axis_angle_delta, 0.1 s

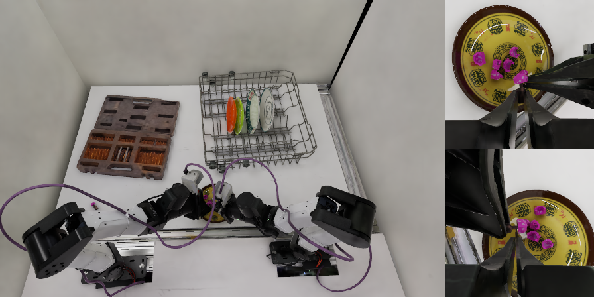R 167 -31 50, 48 77 -42, 85 -52 0, 2. L 164 -2 62, 41 -69 -59, -50 -72 49, 10. Camera -166 -9 984, 52 -7 -85, -10 -99 2

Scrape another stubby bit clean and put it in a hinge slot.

right position: 1.7 -1.2 0.2; rotation: 0.11 -0.01 -0.99 3.9; gripper: 0.0
left position: -0.3 -0.2 0.0; rotation: -0.39 0.52 -0.76 1.0; gripper: 0.0
